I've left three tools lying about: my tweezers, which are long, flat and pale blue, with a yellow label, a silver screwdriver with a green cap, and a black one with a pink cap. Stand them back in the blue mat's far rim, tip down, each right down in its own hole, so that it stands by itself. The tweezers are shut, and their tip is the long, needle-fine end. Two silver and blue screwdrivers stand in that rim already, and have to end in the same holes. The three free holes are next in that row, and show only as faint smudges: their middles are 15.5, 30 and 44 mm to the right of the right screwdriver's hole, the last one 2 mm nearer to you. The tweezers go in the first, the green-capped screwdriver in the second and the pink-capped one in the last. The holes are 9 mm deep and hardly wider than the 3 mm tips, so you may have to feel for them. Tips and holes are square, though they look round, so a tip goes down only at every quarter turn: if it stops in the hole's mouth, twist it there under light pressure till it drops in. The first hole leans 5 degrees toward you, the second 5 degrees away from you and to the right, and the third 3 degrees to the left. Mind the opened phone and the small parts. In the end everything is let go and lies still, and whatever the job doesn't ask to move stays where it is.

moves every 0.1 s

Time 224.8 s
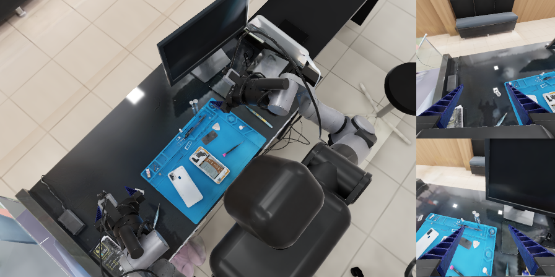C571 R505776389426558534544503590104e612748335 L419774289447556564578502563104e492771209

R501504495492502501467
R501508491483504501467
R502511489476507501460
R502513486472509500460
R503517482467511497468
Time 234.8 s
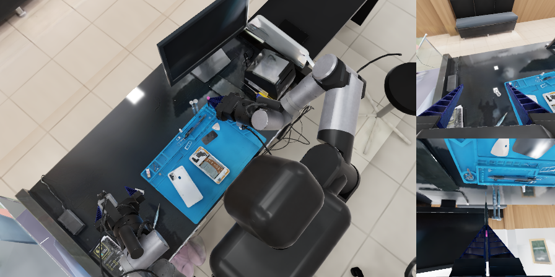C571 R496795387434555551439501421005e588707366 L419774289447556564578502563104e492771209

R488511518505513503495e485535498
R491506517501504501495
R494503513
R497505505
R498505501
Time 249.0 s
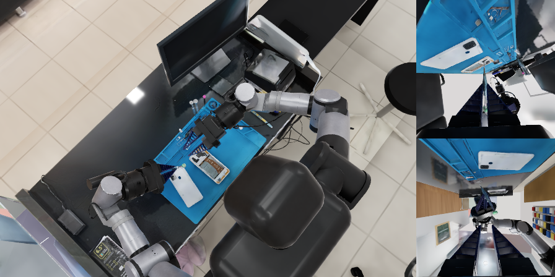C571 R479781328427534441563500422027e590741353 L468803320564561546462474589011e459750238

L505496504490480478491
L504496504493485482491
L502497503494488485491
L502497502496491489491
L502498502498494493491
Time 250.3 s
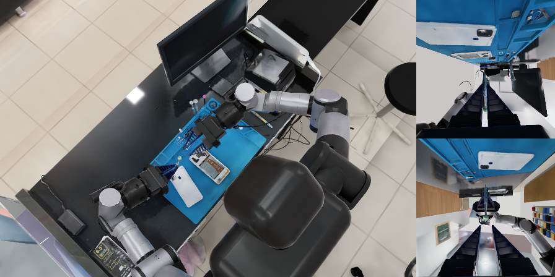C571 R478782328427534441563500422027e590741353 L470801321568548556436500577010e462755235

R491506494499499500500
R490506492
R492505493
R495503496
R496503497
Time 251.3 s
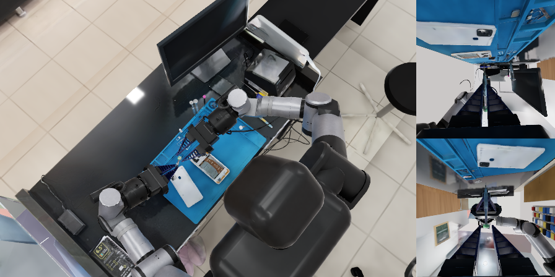C571 R472785324427533440563500423027e585744352 L470801321568548556436500577010e462755235

R497502497499500500472
R499501499499500500472
R500501499500500500486
R500501499500500500486
R500501499500500500486
R500501499
R500500500
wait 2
L500499500500500500523
L500499500500500500523
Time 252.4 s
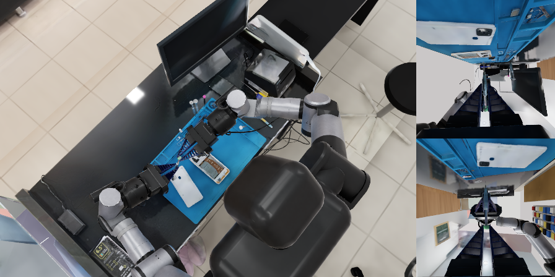C571 R472785323427533440563499423014e584745352 L470801321568548556436500577023e462755235

L500500499500500500516
L499501499
hold
hold
hold
R504500504 L496500496
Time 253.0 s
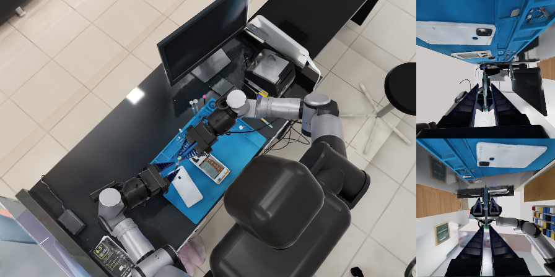C571 R472785323427533440563499423014e585744352 L470801321568548556436500577032e462755235

R509500507 L492500493
R511500517503503495490 L488499489500500500507
R510498524507506490490 L486498487500500500507
R505495529511511483490 L481495481500500500513
R500494529513514479490 L479493476500500500510
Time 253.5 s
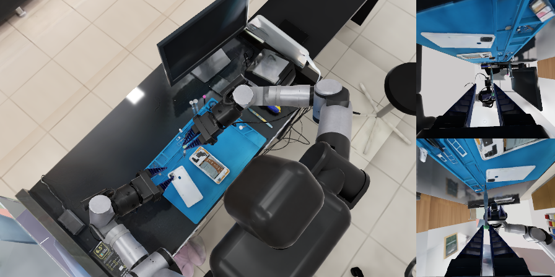C571 R476786336429554455551496414014e590731359 L463799314568548556437500578045e458753232

R499492515509508489490 L486496485500499500505
R501495513506508490490 L490496486500500500507
R502500514504509490490 L494496491500500500507e493496490
R499494517506509491490 L489496487e491494486
R502498515504510490490 L495500489
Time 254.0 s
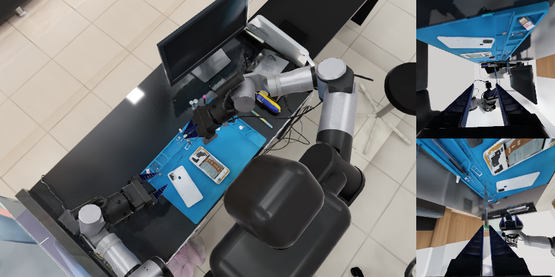C571 R476784345435572475533496406014e587713365 L457796307568547556436499577054e455751226

R502496522504513491490 L493499488499500500505
R503499519502513493490 L497498493499501500505
R505498524503516491490 L493498490
R504499517502512493490e498497500 L496498494
R506499526501517497490e506501499 L496498495
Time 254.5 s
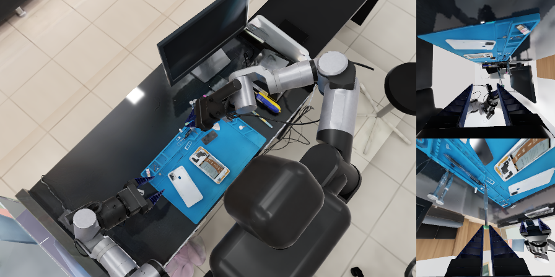C571 R478784358442581495505497400014e586706366 L455795304568548555437500578058e453750224

R513504539499529498490 L497498494
R519506543500531502490 L497499495e495496492
R520508540501530507490 L499500498e495496493
R524512538503529510490 L500504498
R524512536505528512490e534570472
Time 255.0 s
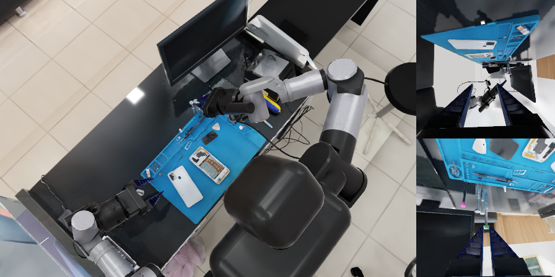C571 R487788381440574530452497413014e595714363 L454795302568548555437500578058e452749222

R516511531505524511490
R512509536504522510490e513568464
R504507529502512505490
R497504523500503501490
R495502514
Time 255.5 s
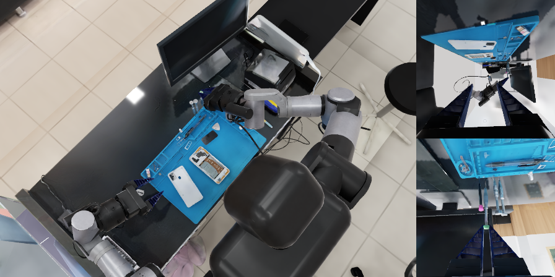C571 R489792394442566547433495426014e599738352 L454795302568548555437500577058e452749222

R499503506e498519488 Le496496495
R500504500e500524483 Le496496495
R502504501 L500502499
R500502502
R500502501e498513489 L501498501
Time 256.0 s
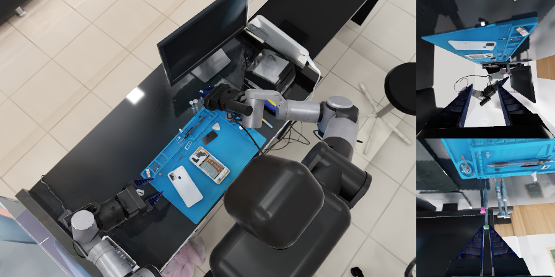C571 R489793395442566547434495425014e599743348 L454795302568548555437500578058e451748222

Re499513490
hold
hold
hold
hold
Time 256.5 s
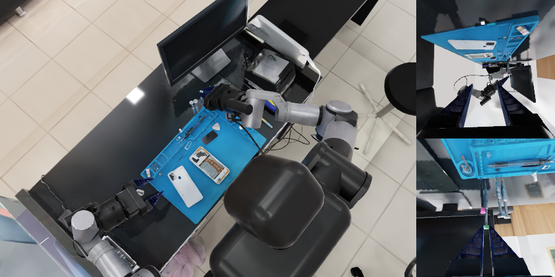C571 R489794395442566547434495425014e599746346 L454795302568548555437500577058e451748222

hold
R499501499
R499502500
R499503500e498510491
R499504499e498512489
R501504500
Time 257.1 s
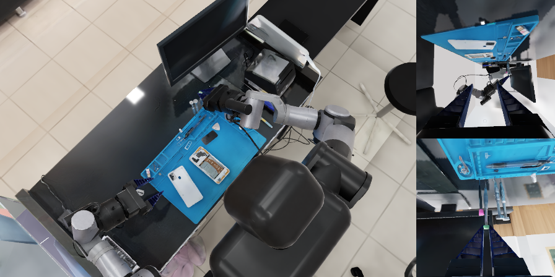C571 R489795394442566547434495425014e598749344 L454795302568548555437500577058e451747222

R502504501
R501503500
R501503500
R500503500
R500503500e499506494
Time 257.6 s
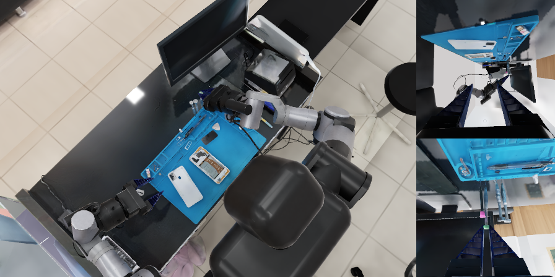C571 R489796395442566547434495425014e598750343 L454795302568548555437500577058e451747222

R500503499e499506493
R501503500
R500500500
R500500500
hold
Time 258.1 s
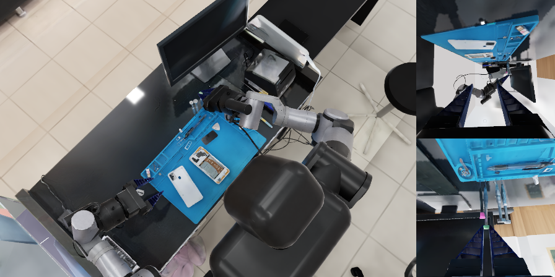C571 R489797395442566547434495425014e597752341 L454795302568548555437500577058e451747222

hold
R501501499
R502502499501500501490
R502503499
R501503499
R500502499
R500503499
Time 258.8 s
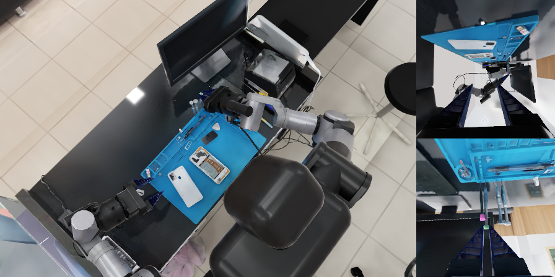C571 R489798395441565548434495425014e598752340 L454795302568548555437500577058e451747222

R500503500
R501504499
R501504499
R501504499
R500503499
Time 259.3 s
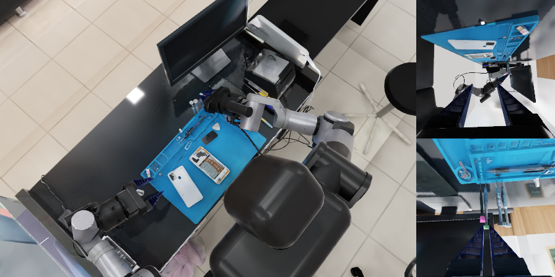C571 R489798395441565548434495425014e598753340 L454795302568548555437500577058e451747222

R500502499
R501502499
R501502499
R501502499
R501502499
R501502499
R500502499
R500502500500500500514
R501502500500500500510
R501501500499500500508
R499497501
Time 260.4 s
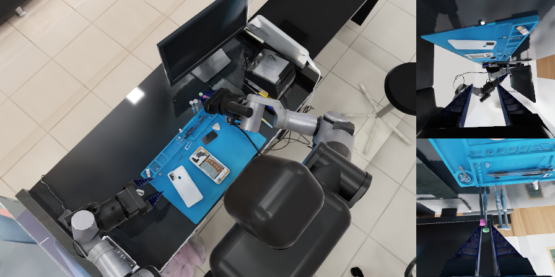C571 R490800394441566547434494425024e598753340 L454795302568548555437500577058e451747222

R499497502
R499497501
R499498501
hold
hold
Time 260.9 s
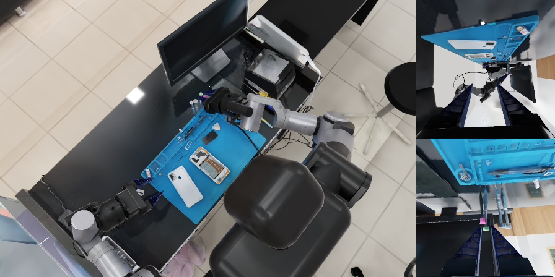C571 R489799394441565547434494425024e598753340 L454795302568548555437500577058e451747222

hold
R503496498
R506493495
R510492492501500499500
R512491491502499498500
R524494488510490490500
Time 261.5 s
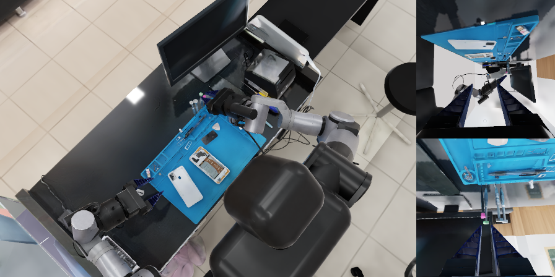C571 R494795391442565548436500423024e603750340 L454795302568548555437500577058e451747222

R536499485518481481500
R540505482521477477500
R539506482521475476500e531468502
R539508482521475476500e528467500
R539507485521475477500
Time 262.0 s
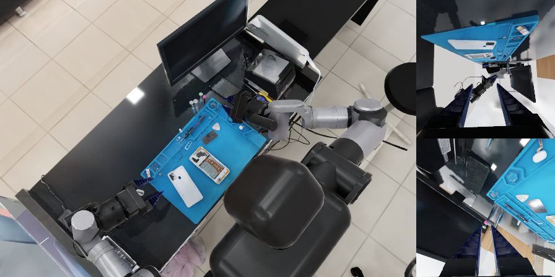C571 R514796385448568552484552416024e619732343 L454795302568548555437500577058e451747222

R538510484520474476500
R538511484519474476500
R537512485518473476500
R536513486518472476500e509470500
R535515488518472477500e507476498
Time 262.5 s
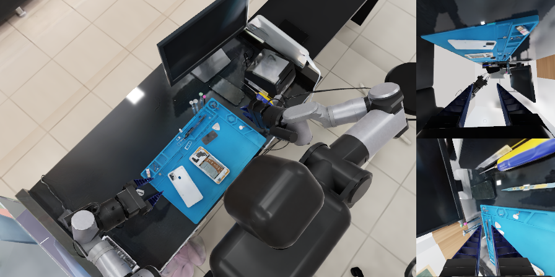C571 R533801379451570553549572450024e625713345 L454795302568548555437500577058e451747222

R534515489518472478500
R533517490517471477500
R533519491516472477500
R532519493516471478500
R532521493516470478500
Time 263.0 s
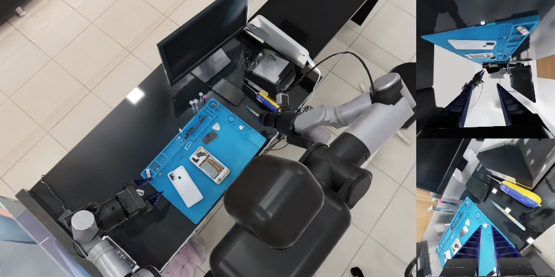C571 R549809375451572549586550512024e624703347 L454795302568548555437500577058e451747222

R532521494516470479500
R531522494515470479500
R527520496513472481500
R523517497510475485500
R519514498508480488500e504503496
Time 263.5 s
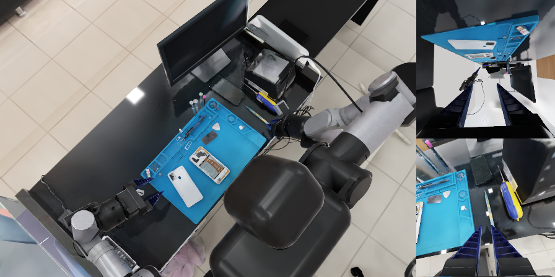C571 R561818373451576543575512565024e624702347 L454795302568548555437500577058e451747222

R516512499507484490500e504504496
R511508499505490493500
R509507499504493495500
R504504499502497498500
R502502499
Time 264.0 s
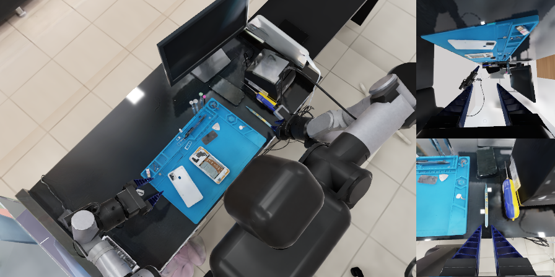C571 R565821373452578541566500576024e625703346 L454795302568548555437500577058e451747222

hold
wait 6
R499502501
R498504502
R499505503
R499505503
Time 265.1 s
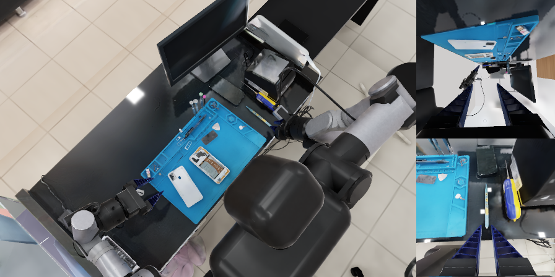C571 R564823374452578541566500575024e625705346 L454795302568548555437500577058e451747222

R498505504
R498505504
R498505503
R499504502
R499504503
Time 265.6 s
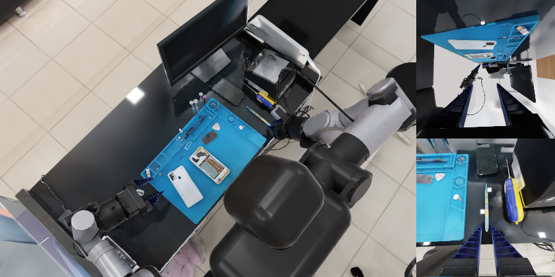C571 R563825375452578541566500575024e625708346 L454795302568548555437500577058e451747222

R498505503
R498505503
R499504502
R499504503
R499505503
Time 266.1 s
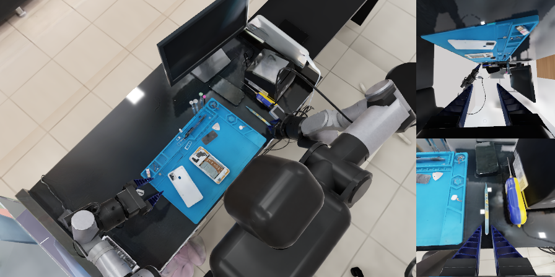C571 R562827376452578541566500575024e625711346 L454795302568548555437500577058e451747222

R499503503
R500503502
R499503502
R499503502
R499502502
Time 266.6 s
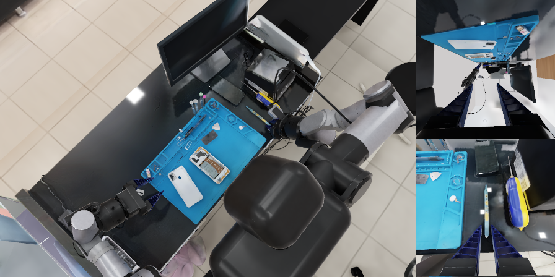C571 R561828377452578541566500575024e624712346 L454795302568548555437500577058e451747222

R500502501500500500476
R501501500500500500476
R501500501500500499489
R501500501500500499493
R501500500500500500493
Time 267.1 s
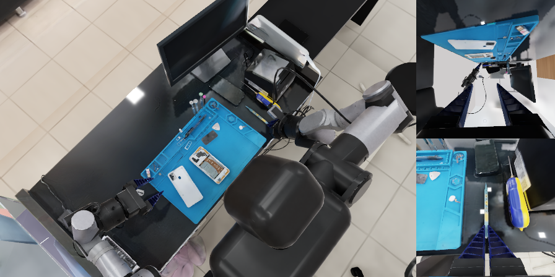C571 R561829377453578541566500575008e624712346 L454795302568548555437500577058e451747222

R501500500500500500493
hold
hold
hold
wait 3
R500494500
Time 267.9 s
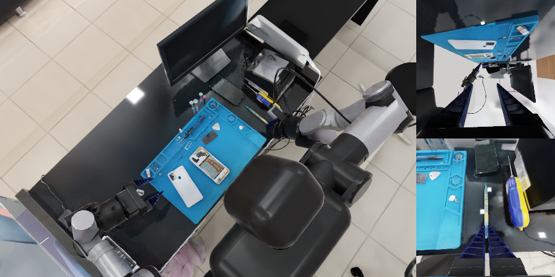C571 R561828377453578541566500575008e624711347 L454795302568548555437500577058e451747222

R500488500
R496480499501498499493
R494476499503495497493
R481470500511484489493
R470467501517475482493
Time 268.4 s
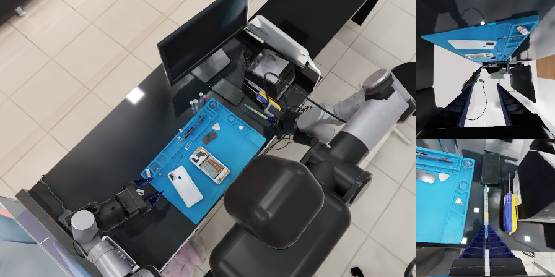C571 R557817378457579543551482584008e620703351 L454795302568548555437500577058e451747222

R462466500518472482493
R464468500519472482493
R465470501519473482493
R464472500518473482493
R464474501518472481493
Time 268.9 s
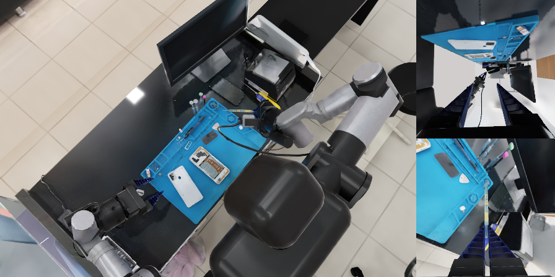C571 R540801380462578550489442581008e613705356 L454795302568548555437500577058e451747222

R464475501519472481493
R465478501519473481493
R465481500519473481493
R464484502519474480493
R464486502520475479493
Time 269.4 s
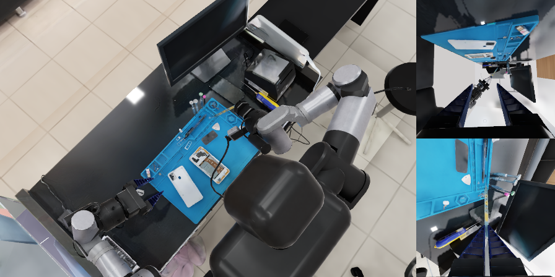C571 R522791381463572559432436536008e601716361 L454795302568548555437500577058e451747221

R464489503520475479493e470525505
R465492503519475478493e470520504
R466495504519476478493
R465496505519476477493
R465498504518476476493
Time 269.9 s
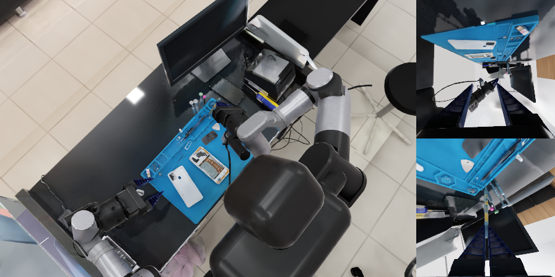C571 R504788382463565566407470478008e585723363 L454795302568548555437500577058e451747221

R465498505518475477493
R472500508513483484493
R478501510507491491493e475485505
R483502512503496496493e479483505
R485501514
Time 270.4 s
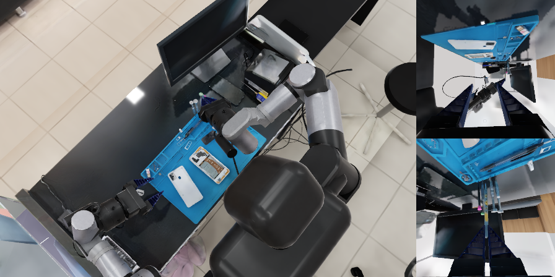C571 R492789387462562569411495454008e572719365 L454795302568548555437500577058e451747221

R492504508
R496505503
R498505500e489489502
R500505499e487486502
hold
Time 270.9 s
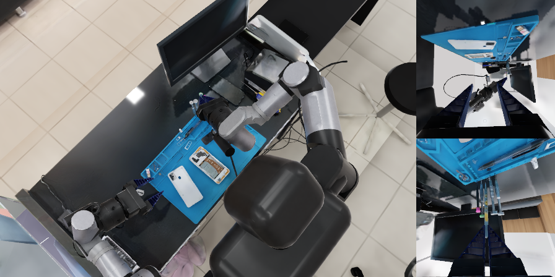C571 R490791389462562569411496455008e568716365 L454795302568548555437500577058e451747221

R499502499
hold
Re495493501
Re495493501
hold
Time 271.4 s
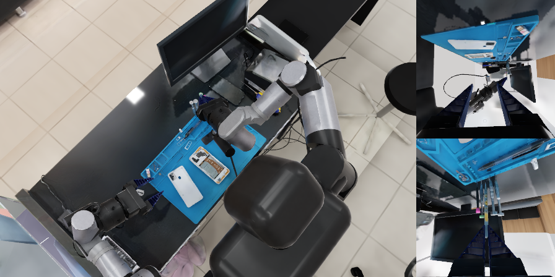C571 R490792388462562569411496454008e567715366 L454795302568548555437500577058e451747221

hold
hold
hold
R501501501
R501503501
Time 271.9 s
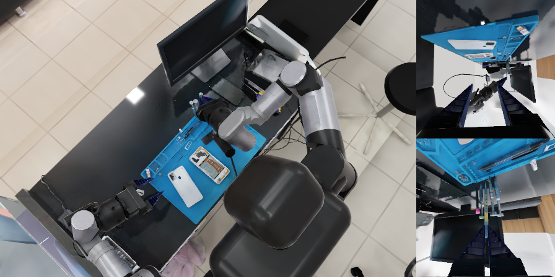C571 R490792388462562569411495454008e566714366 L454795302568548555437500577058e451747221

R501503501
R501504500e492492500
R501505500e491491500
R500502501
R501503501
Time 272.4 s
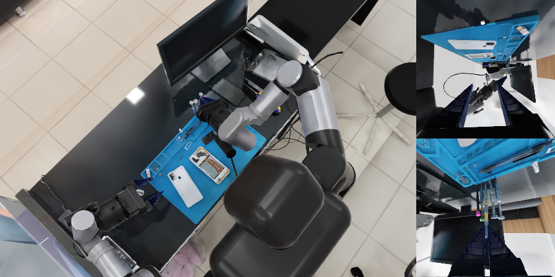C571 R490794388462562569411496454008e564713365 L454795302568548555437500577058e451747221

R500503501
R500504501
R501504500
R501503500
R501503500
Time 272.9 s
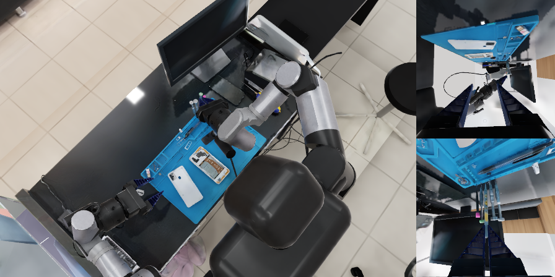C571 R490795388462562569411495454008e563714365 L454795302568548555437500577058e451747221

R501503500
R501503500
R501504500
R501505500
R500500500
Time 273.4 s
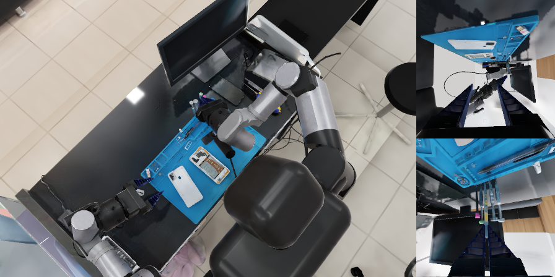C571 R490795389461561569411495454008e563715365 L454795302568548555437500577058e451747221

R500500500500500500493
hold
hold
hold
R502502499500500501493
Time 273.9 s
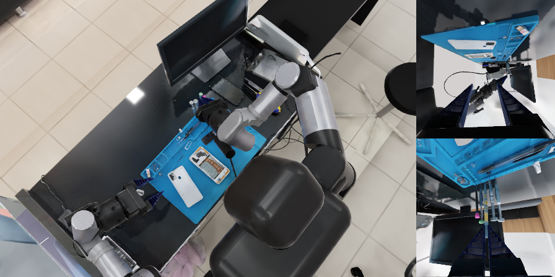C571 R489795389461561569411495454008e563715365 L454795302568548555437500577058e451747221

R504503499500500502493
R503504499
R502504499
R500500500
hold
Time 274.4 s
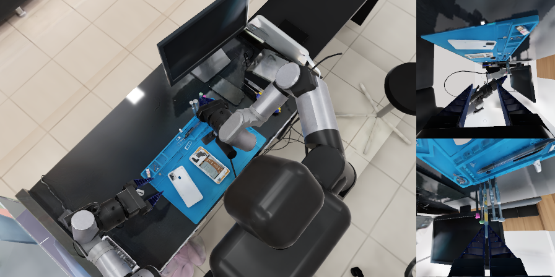C571 R490795389460560569411494454008e564715365 L454795302568548555437500577058e451747221

hold
hold
hold
R501501499500504500493
R502501498500508500493
R501502499500506501493
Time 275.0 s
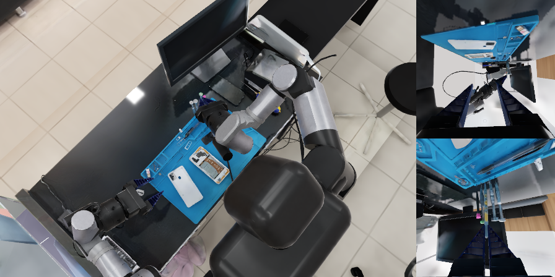C571 R490795389465560572409494460008e561716364 L454795302568548555437500577058e451747221

R500503500
R500504500
R500504499
R500504499
R500505499
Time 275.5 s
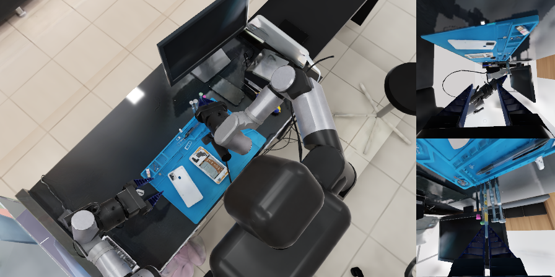C571 R490796389465559572408493461008e561717364 L454795302568548555437500577058e451747221

R500500500
R500500500
hold
hold
R500501499
R500502498
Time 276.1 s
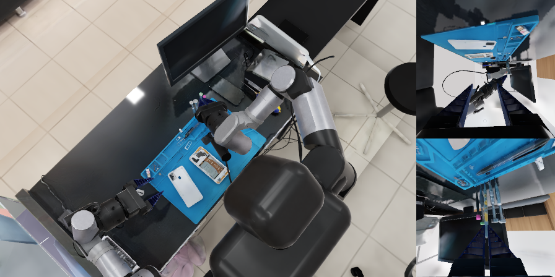C571 R490796389465560572408493461008e561717364 L454795302568548555437500577058e451747221

R500503498
R500504499
R500505499
R500505499
R500500500
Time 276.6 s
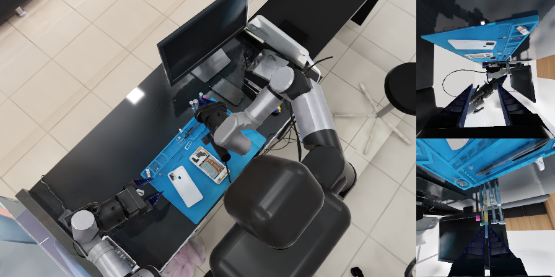C571 R490797389465559572408493461008e560718364 L454795302568548555437500577058e451747221

R500500500
hold
hold
hold
R500500500501500500515
R500500500501500500515
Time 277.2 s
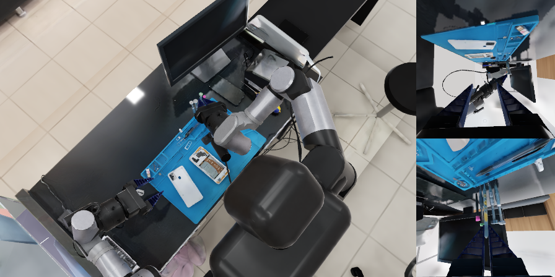C571 R490797389465560572408493461015e560718364 L454795302568548555437500577058e451747221

R500500500500500500511
hold
hold
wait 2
R502497497
R503494494
